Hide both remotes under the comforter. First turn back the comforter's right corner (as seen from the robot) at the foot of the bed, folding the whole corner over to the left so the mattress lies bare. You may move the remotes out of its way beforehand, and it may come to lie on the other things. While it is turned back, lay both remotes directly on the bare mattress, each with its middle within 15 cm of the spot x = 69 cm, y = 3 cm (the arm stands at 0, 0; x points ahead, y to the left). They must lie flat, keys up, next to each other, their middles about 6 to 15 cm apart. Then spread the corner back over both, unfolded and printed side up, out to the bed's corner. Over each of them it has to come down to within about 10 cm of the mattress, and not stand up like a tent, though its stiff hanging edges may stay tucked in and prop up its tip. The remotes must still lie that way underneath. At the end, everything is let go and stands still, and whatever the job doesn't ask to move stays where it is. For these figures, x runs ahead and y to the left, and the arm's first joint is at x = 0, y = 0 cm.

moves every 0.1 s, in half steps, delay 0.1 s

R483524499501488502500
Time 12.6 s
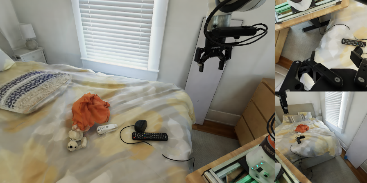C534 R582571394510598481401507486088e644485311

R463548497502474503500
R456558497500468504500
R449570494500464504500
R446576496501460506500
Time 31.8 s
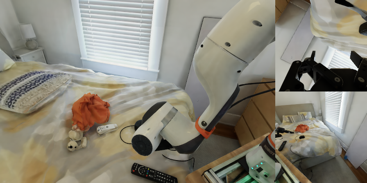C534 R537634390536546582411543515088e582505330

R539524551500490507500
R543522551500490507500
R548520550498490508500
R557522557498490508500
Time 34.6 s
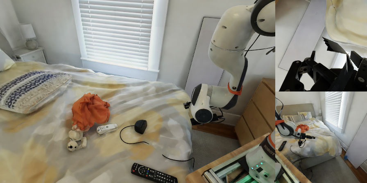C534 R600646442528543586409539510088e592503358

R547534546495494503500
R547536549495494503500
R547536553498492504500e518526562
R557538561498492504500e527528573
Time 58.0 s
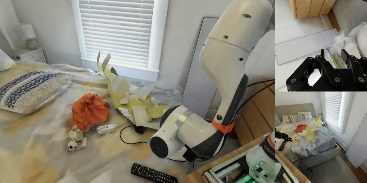C534 R571638376560546565456587480048e587502346

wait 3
R479494485491502515500
R457486473482502528500
R436478462473502540500
R431468461470502547500
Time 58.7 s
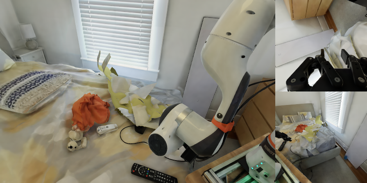C534 R567638374558552562450583477048e590501346

R435464460470502550500
R441464462471502551500
R446470458471502551500
R447474457471502551500
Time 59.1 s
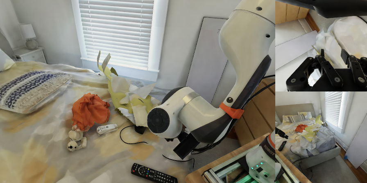C534 R554634367544574551431564466048e601493342

R451482455471500549500
R453488454471500549500
R457496454471490537500
R460502454472478527500
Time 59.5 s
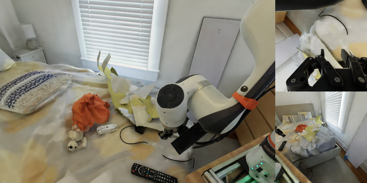C534 R544631360525589538418540459048e611487338

R463510452473466517509
R462516451473458510509
R463524448474454507510
R462530446473452505500
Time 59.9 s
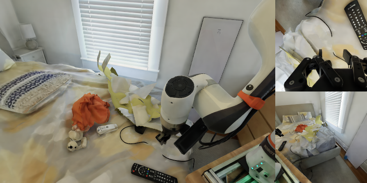C534 R537632352511595528424526441058e614486337

R462540443472452504507
R461548442471452502500
R473540458478468502500
R471538461479470501505
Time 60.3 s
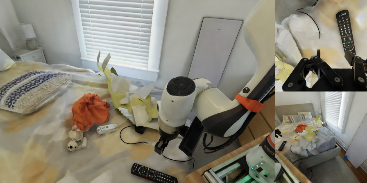C534 R531635345504598518441517421065e611487339

R469536462480472503505
R467532462480472503500
R474528469485480502500
R477524474485482502500
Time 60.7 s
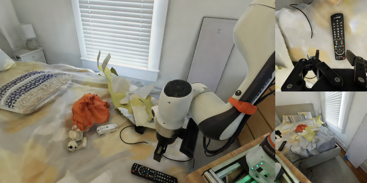C534 R528639340502599511453510412071e607489342

R478522476488484503500
R481520477488486503500
R482520478488488503500
R482520478488488503500
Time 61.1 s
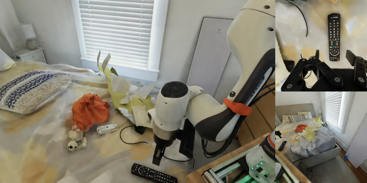C534 R526641337501600506461506408071e605491344

R483520480489488502500
R483520480489488502500
R487516482491492501500
R489512486492496503500
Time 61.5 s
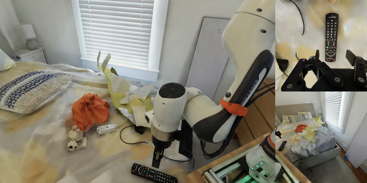C534 R524642335501600503467503406070e603492346

R491510489494500501500
R493508493
R496508493
R496508493
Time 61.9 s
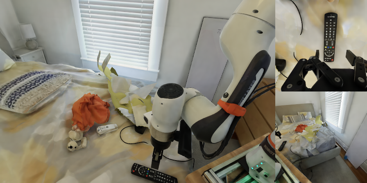C534 R523643334501600501468502405071e602493347

R497508495
R498506497
hold
hold
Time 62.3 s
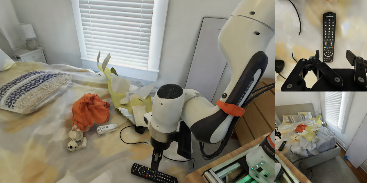C534 R523644334500600500468500405071e601494348

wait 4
R500528500
R500558500
R500582500
R499600498
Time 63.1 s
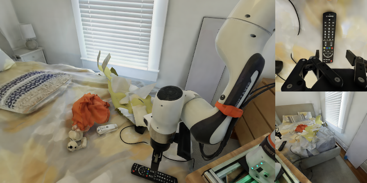C534 R523647334500600499469499405070e598496349

R497604495
R495596496502500499500
R493572497
R491560501
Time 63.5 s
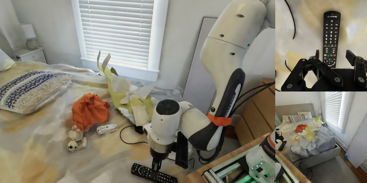C534 R524660333500600498469498405070e589503353

R491548501
R492544503
R495532503
R497530502
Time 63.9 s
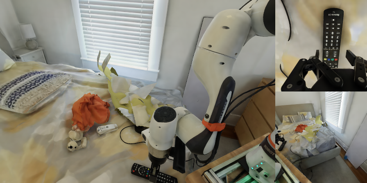C534 R523667333501600498470498405070e584508354

R498528504
R499528503
R499528503
R499528503
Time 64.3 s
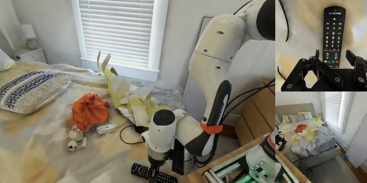C534 R523670333501600498470498405070e582510353

R499528503
R499522503
R499516503504502502460
R500510504504502502460
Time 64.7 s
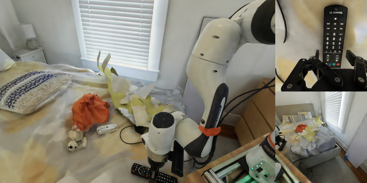C534 R523673333501600498469498405068e580512353

R500508504504502502460
R502506503506502501460
R502506503506502501460
R502506503504502500460
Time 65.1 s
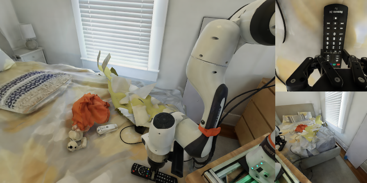C534 R523673333500600498469498405050e580513353

R502504503503500501460
R502504503
R502504503
R502504503
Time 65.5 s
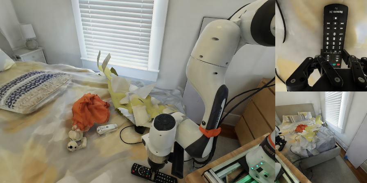C534 R523673333499600499469499405050e579513352

R502504503
R502504503
R502504503
R502504503
R502504503
R502504503
R502504503
R502504503
R502504503
R502504503
R502504503
R502504503
R502504503
R502504503
R503464508
R500426512
R500384523
R507352533
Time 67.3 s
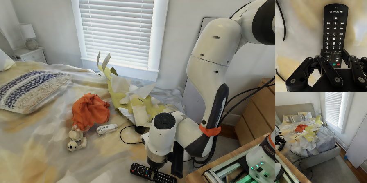C534 R521671333498600499468499405050e581511353

R520332547
R532326555504498495490
R539370544504496495490
R543378551506496494490
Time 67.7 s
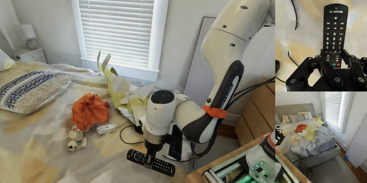C534 R517650338497600498467497406050e595500355

R545380557503494493490
R541378581501496494490
R539374603504498495490
R540398609504500495490
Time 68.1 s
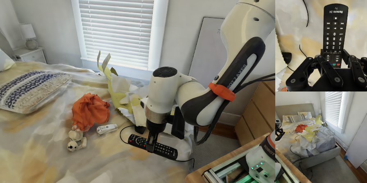C534 R518633347498600498466497406050e608491350

R540420602504500495490
R536438588
R529456557500498496490
R523462559498500497490
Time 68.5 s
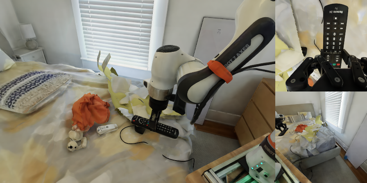C534 R522622363498600501464500407050e616487344

R521466567
R520464582498502497490
R520468566
R518468567
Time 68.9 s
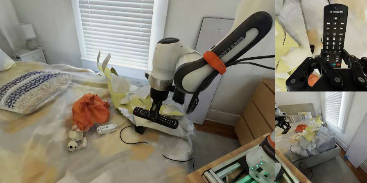C534 R523619374498600501462500407050e618486345

R516468568495500496490
R517466577495500496490
R514472560495500496490
R513474563495500496490
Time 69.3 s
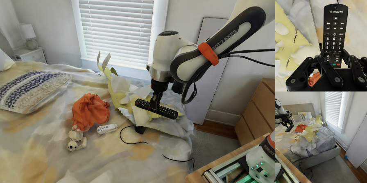C534 R525616386498600502460501408050e619486346

R511474566493498497490
R511474578493498497490
R510478565493498497490
R509480567493498497490
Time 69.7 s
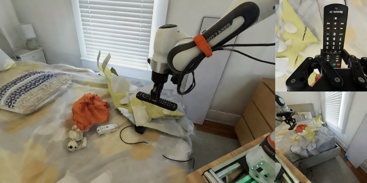C534 R526612397498600502457501410050e619487349

R508480570493498497490
R510476576495498496490
R510480565496496498490
R508482559496496498490
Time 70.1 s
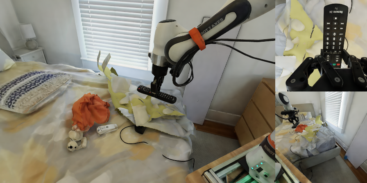C534 R527610408498600502455501411050e619488353

R507484550495496496490
R508484542495496496490
R507486538495496496490
R506488532496494498490
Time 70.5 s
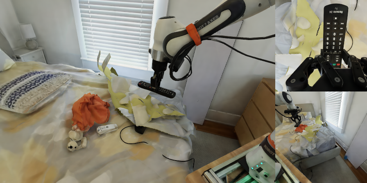C534 R527608416499600502453501412050e619489356

R506490525496494498490
R506490520496494498490
R507490519495494496490
R509490518495494496490
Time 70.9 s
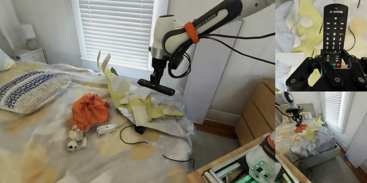C534 R527607420498600502453501412050e618490358

R509490518495494496490
R508490514496494498490
R508492509496494498490
R507494503496492498490
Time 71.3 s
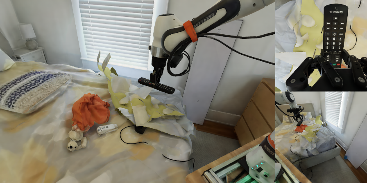C534 R528606423499600502452501412050e618490360

R507494500496492498490
R507494500496492498490
R507494500496494498490
R506494499496494498490
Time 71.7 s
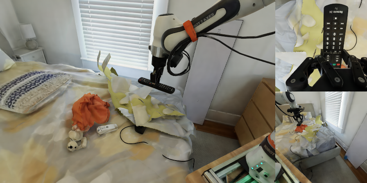C534 R528606423499600501453501412050e618490360

R502496496
R500498496
R497500495
R497500495
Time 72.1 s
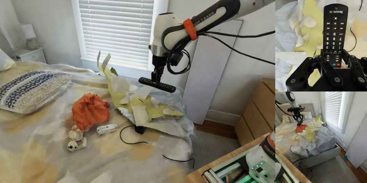C534 R529605423500600501456501410050e618490360

hold
hold
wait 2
R516500525498490501490
R531502549498478501490
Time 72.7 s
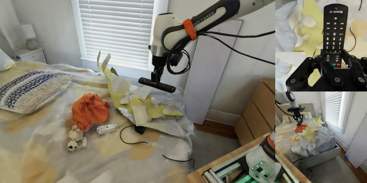C534 R529606423500600500456500410050e619491360

R540502564498472501490
R545504576498466501490
R547506579498464501490
R541506573500464500490
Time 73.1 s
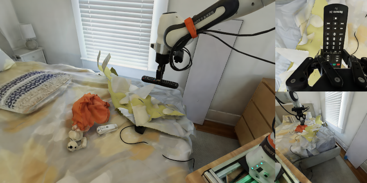C534 R535605432500600500470500405050e620491363

R542506575500464500490
R542506578502462499490
R539506574502462499490
R543506579502462499490
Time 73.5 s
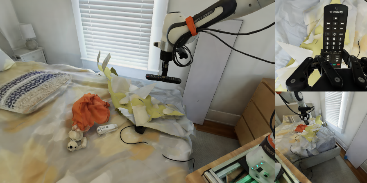C534 R542606443499600499487498401050e622493367

R546508585503460498490
R544508581503462498490
R546510585504462495490
R547510586504460495490
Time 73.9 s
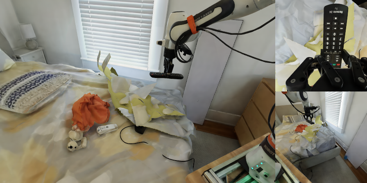C534 R549606454498600498506498400050e624495372

R543508579502462496490
R543510584503460498490
R543512588503458498490
R537512578503462498490
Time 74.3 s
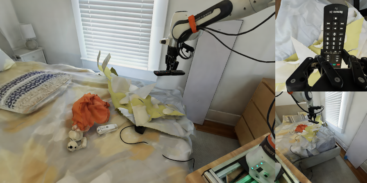C534 R556607465498600498525499403050e626499378

R536516581502462496490
R536520584502462496490
R531520580504466495490
R530526585503468498490
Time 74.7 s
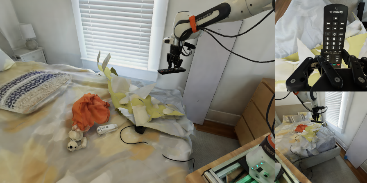C534 R562608476499600498543499410050e628503384

R530532590503470498490
R529534592503472498490
R523532578502478496490
R517532569502480496490
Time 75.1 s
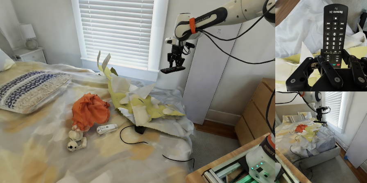C534 R567611487498600498555499417050e629509391

R512528561504482495490
R509526556504482495490
R507522550504484495490
R506520543504488495490
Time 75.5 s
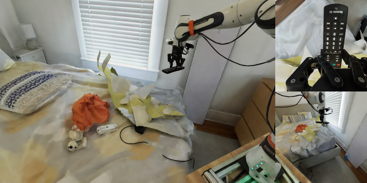C534 R570615495498600498562499422050e630516396

R504518537504490495490
R504516533504490495490
R504516528504490495490
R504516528506490494490
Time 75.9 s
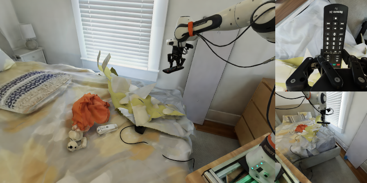C534 R571616499497600497565500424050e630520399

R503516527505492492490
R502514522505494492490
R499512517503494493490
R499508513503496493490
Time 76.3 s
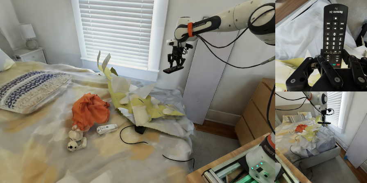C534 R572617501497600497567500426050e629522400

R497508511505496492490
R496506509506498494490
R498508508506498494490
R497506507504498495490
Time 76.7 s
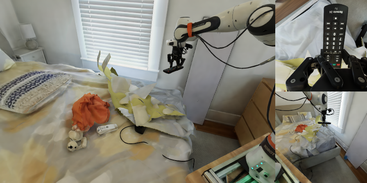C534 R572618502498600498568499427050e629523401

R497506507
R499504506
R500502504
R500500504
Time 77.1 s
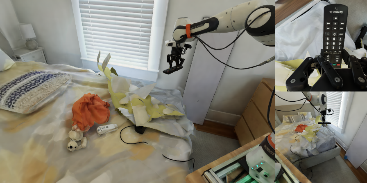C534 R571618503500600499569499428050e628523401

hold
hold
hold
hold
